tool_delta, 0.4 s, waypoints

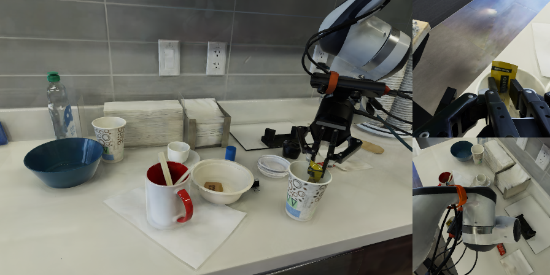R 248 278 455, -39 62 -68, -85 3 52, 21. Camera 407, 3 44 90, 100 -7 0

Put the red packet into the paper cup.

R496513507497501498513
